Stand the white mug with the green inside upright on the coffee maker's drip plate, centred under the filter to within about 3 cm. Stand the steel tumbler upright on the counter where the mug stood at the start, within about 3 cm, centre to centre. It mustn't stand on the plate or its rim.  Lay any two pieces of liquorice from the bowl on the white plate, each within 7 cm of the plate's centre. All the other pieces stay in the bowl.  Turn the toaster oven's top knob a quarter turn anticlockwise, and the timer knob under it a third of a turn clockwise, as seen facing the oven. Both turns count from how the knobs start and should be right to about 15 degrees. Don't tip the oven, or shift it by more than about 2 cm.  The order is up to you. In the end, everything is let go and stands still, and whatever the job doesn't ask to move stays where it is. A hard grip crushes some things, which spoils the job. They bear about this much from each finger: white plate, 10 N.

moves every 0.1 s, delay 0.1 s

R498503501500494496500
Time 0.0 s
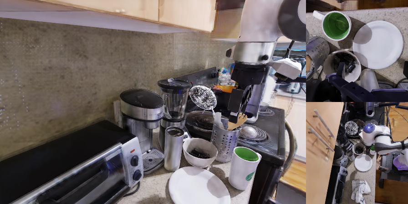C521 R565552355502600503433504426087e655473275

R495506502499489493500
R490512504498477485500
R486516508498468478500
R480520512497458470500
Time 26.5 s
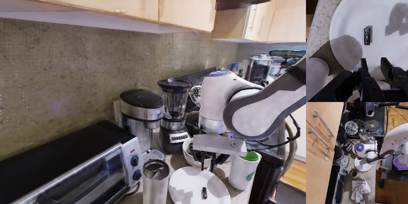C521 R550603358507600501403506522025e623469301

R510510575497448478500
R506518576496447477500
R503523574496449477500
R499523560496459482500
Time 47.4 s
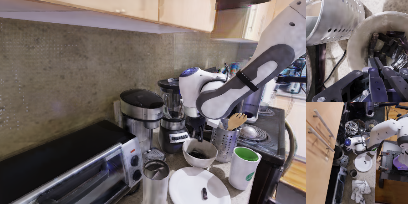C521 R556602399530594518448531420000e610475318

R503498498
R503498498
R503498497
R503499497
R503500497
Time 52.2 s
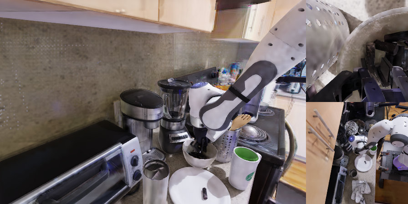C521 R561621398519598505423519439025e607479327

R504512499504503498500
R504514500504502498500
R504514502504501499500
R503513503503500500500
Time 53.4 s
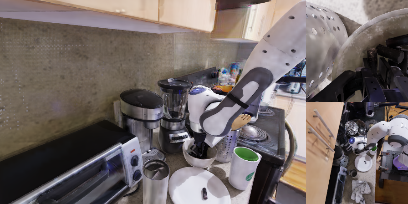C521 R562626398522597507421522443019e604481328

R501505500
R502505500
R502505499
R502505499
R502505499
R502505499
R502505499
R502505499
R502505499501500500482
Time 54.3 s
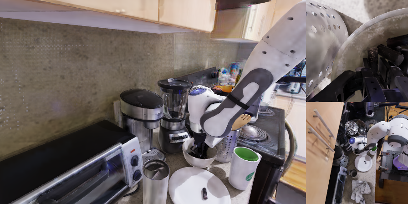C521 R562626399522597507421522442019e604482329

R502505499501500500482
R502505499501500500484
R502502499501500500487
R502502499501500500487
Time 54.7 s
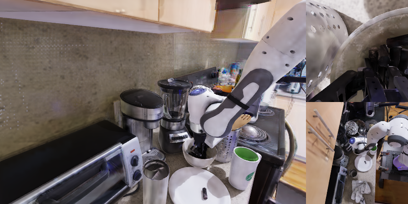C521 R562626399522597508421522442014e604482329

R502502499501500500487
R502502499
R502502499
R502502499
R502502499
R502502499
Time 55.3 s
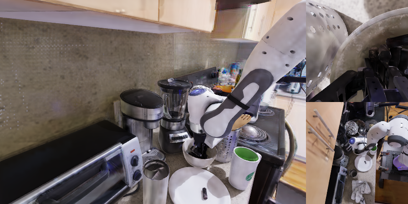C521 R562626399522597508421523443014e604481328

R502503499
R502503499
R502502499
R502502499
R502503499
R502503499
R502502499
R501497499
R500491498
R498483497502500499490
R496475495
R493464491503499499490
R492453488
R492444484
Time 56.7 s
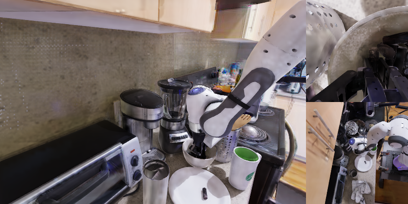C521 R560624398522597510422524443014e604480327

R494439481501499501490
R496444480
R498452479499499502490
R501466480
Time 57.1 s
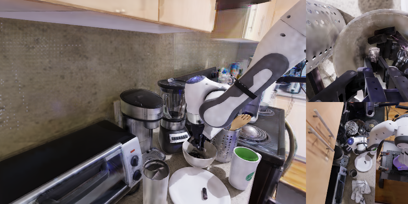C521 R557611396522597513422525442014e609476320

R502478483
R503486486
R503489488
R502489489
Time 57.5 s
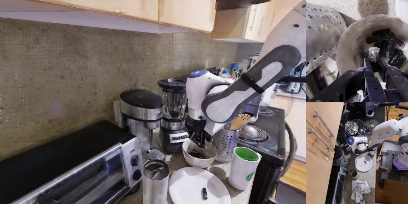C521 R557607394521597513422525442014e612474317

R502489489
R501489491
R502491494
R502495497
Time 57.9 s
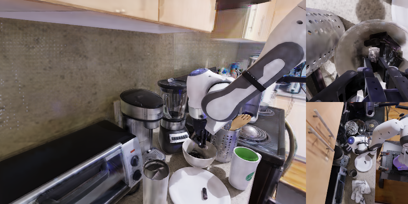C521 R556605392521597511422524442014e613473316

R502498499
R501501501
R500503502
R499503502
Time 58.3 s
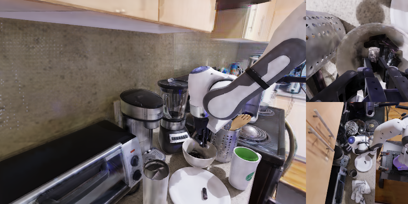C521 R557603391521597511422523441014e614473314

R499502502
R498502502
R498502502
R498502502
R498502502
R498502502
R498502502
R498501502
R498500502
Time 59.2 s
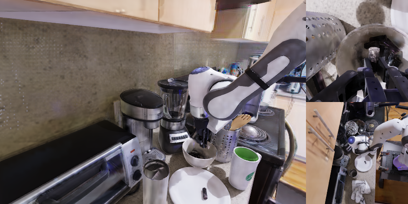C521 R558604391521597511423523441014e614473315

R498500503
R498500502
R498500502
hold
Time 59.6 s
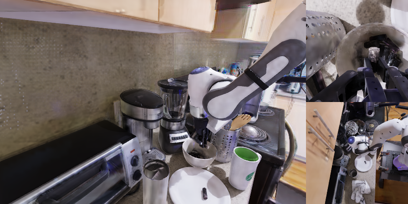C521 R557604391521597511423523441014e614473315

hold
hold
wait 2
R495494491499495500490
R489488482498489501490
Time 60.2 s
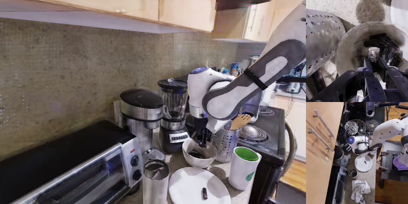C521 R557604392521597511423523441014e614473315

R479482466496476502490
R473477452494467504490
R470480439491454505490
R472486432490446506490
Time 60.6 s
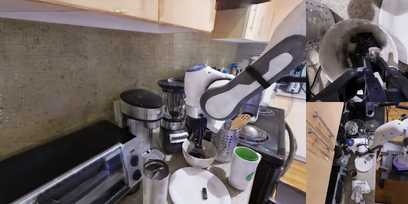C521 R549601384516598511438518423014e614472312

R475495432489443506490
R478502435490443506490
R483517445491451506490
R486529454493458505490
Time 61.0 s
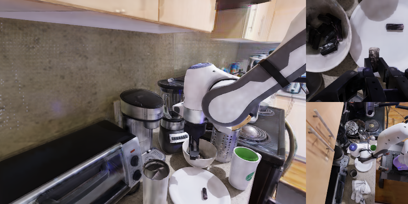C521 R538600366506600505488506401014e616470306

R493544468495469504490
R496557478496478502490
R499555487498487501490
R500549492498493501490
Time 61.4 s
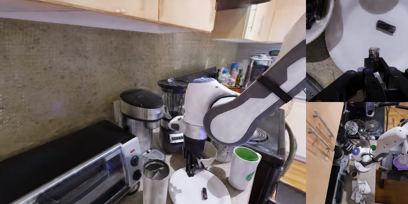C521 R535612356501600501520501402014e612472308

R500537495499497500490
R500528497
R500516498
R500507499
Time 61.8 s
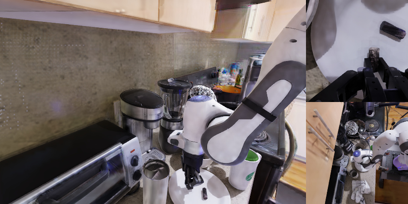C521 R535624355501600499523499403014e605475314

hold
hold
R500498501
hold
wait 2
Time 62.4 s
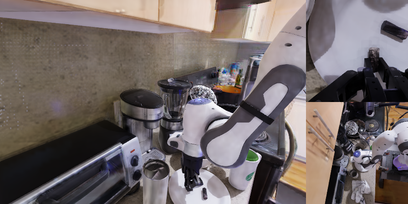C521 R534625355501600499523499403014e603476315

hold
hold
hold
hold
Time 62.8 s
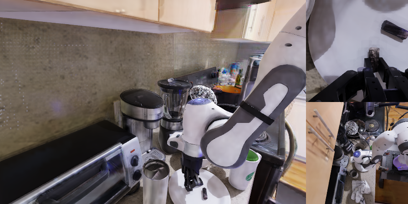C521 R534625355501600499523499403014e603476314

hold
hold
hold
hold
hold
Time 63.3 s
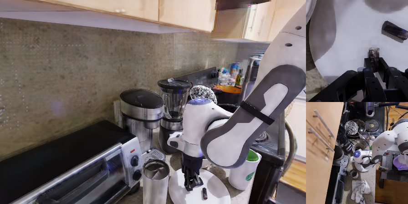C521 R535625355501600500524499403014e603476314

hold
hold
hold
R501500499
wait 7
R500500499500500500517
R500500499500500500517
R500500499500500500517
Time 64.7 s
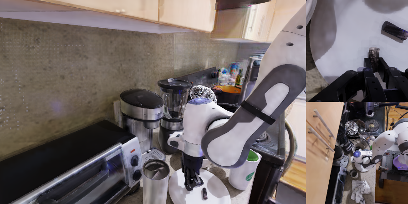C521 R535625355501600500524500403018e604476314

R500499499500500500509
R501489499
R502479499501499500500
R514469497505494495508
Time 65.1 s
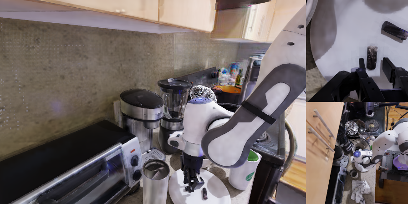C521 R535624355500600500524500403031e605475313

R526461494508490491508
R547456489516481483520
R563452486523474477514
R573463485530466472524
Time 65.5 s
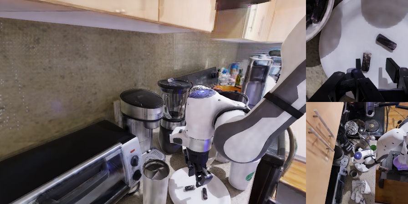C521 R542615355511599511538507408045e612472307

R576475484534461468515
R574490484536458466522
R570500486536457465516
R561505488534460468516
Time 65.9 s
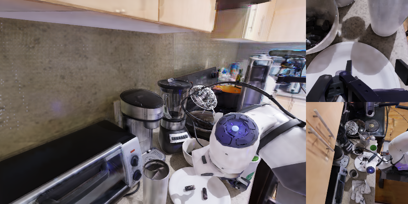C521 R564608351529580553575516435071e623468296

R552507490531463470508
R538511492524471476511
R526517493518477481500
R511516495510487488500
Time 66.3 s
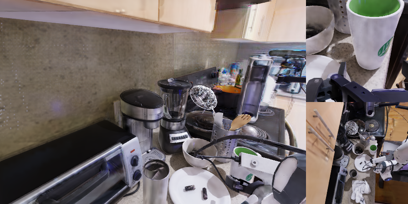C521 R582609348522549584596506471085e620469292

R502514495504493492500
R496510496501498495500
R493505497
R492504497
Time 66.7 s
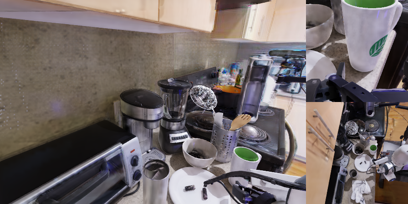C521 R585612348518542589598501480087e612470295

R492503497
R494504497
R497504498
R500503498
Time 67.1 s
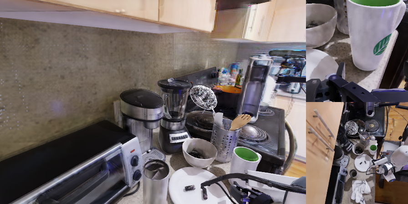C521 R583612348518542589598500480087e610471295

hold
hold
R502498500
R501498500
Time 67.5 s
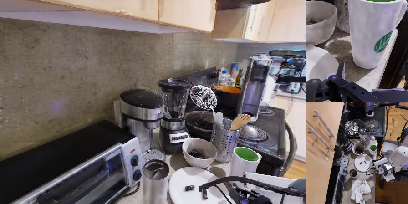C521 R583613347518542589598499480087e608471296

R501498500
R501498500
R501498500
R501498500
R501498500
R500498500
R500498500
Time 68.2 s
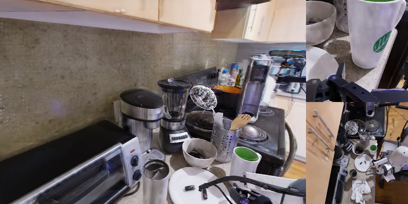C521 R583613347519542589598499480087e608471296

R500498501
hold
hold
hold
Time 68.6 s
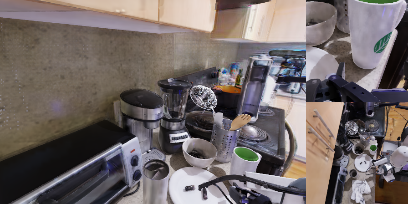C521 R583612347519542589598499480087e609471296

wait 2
R504506506
R505512513
R507521525
R508529535
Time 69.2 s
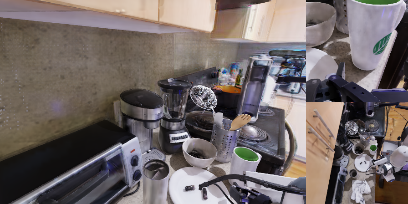C521 R584613349519541589598498480087e608471297

R510533540
R511534542
R507529537
R504524533
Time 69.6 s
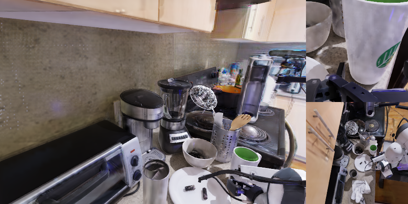C521 R587617360519540589598498480087e604474304

R501520527
R500516523
R499514515499500503500
R498514509499499503500
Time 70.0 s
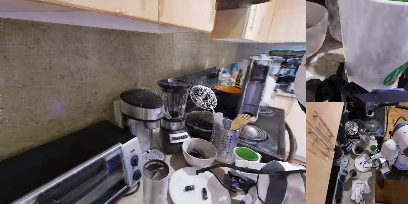C521 R589620367520540589598497479087e601476309

R497513505498499503500
R497513503498499503500
R498513503498500502460
R498513503498500502460
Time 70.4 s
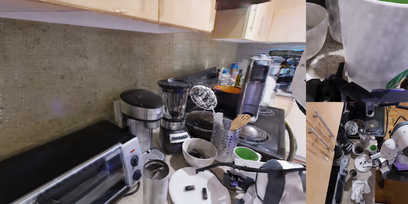C521 R589620368519540590598498480086e601476310

R499512503498500502460
R500510502498500501460
R500510499498501501460
R500510498498501501460
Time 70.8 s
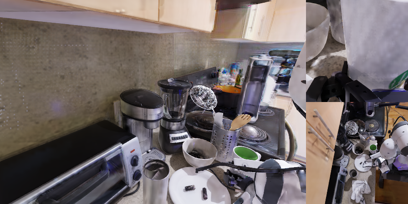C521 R588620370518540590598499481075e601476311

R500510497
R500510497
R500510497
R500510497
R500510497
R500510497
R500510497
R500510497
R500510497
R500510497
R500510497
R500510497
R500499497
R500489497
R500474497
R499459496
R492454492499497500490
R485453489501493500490
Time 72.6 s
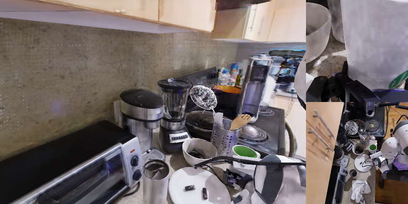C521 R587618369518543588598499480075e605474308

R468461480502486500490
R455469472503481500490
R440477470504476499490
R430482471504473499490
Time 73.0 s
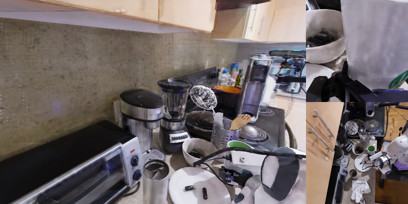C521 R577611365507544590600500492075e613470301

R422486482504471499490
R418488492504471499490
R418493505503471499490
R420497514503472498490
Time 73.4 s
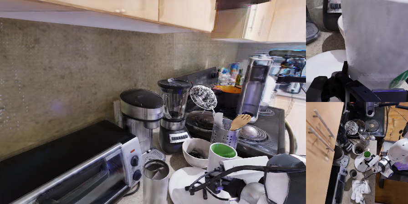C521 R555609358480542588598501522075e612471299

R426501526503475498490
R430504535503477498490
R433505540502478498490
R433506541502478499490
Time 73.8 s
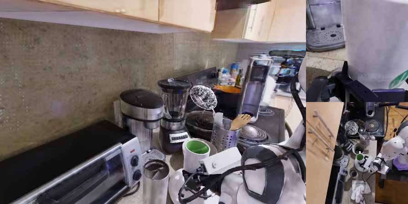C521 R534610365457541580588500547075e606473306

R435505540502480499490
R437504538501482500490
R442502533500487501490
R446499530500491501490
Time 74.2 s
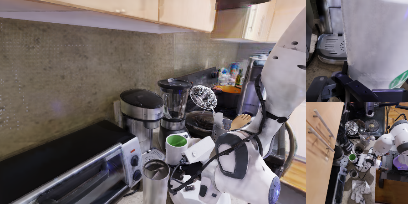C521 R518612377442541571577498564075e600478316

R452496526500494501490
R455494523500496501490
R458492522501497501490
R460491522
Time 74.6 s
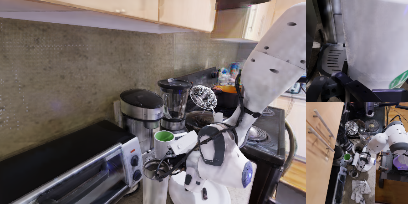C521 R507614386439541568574499567075e595483322

R463492520
R466493518
R472496512
R477499507
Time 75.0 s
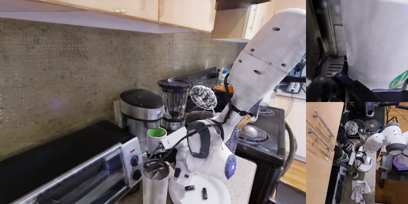C521 R500614393439541568574499568075e591487325

R483502501
R487503498
R489501496
R491500495
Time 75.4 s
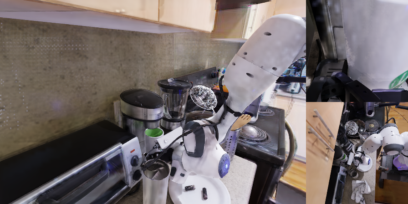C521 R497615395438540568574499568075e590489327

R491500495
R491500495
R491500495
R491500495
R492500495
R493500494
R494500495
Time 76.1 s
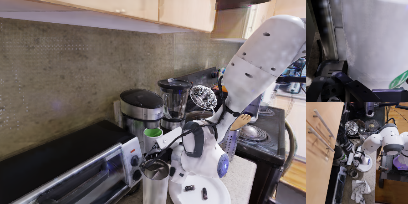C521 R496615395438540567573498568075e589489327

R496501495
R497501496
R499501497
R500501498
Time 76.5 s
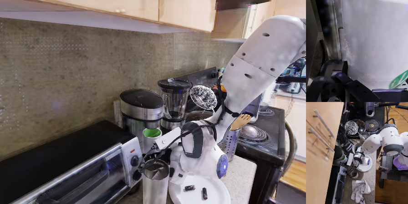C521 R495615394437540567573498569075e589489327

hold
hold
hold
R501500500500500500514
R501500499500500500512
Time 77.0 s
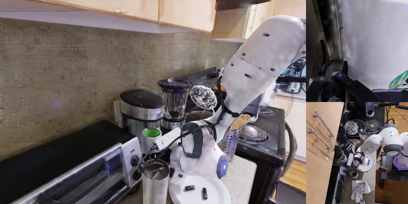C521 R495615394437540567572498569075e589489327

R501500500500500500512
R501499500500500500507
R507490496
R512482491
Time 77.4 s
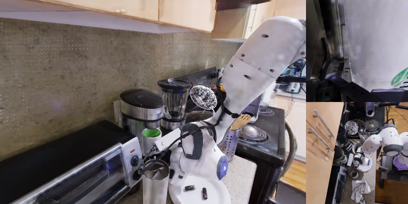C521 R495616393437540567572498569087e589489327

R521471482
R530461475
R541451469
R549446465
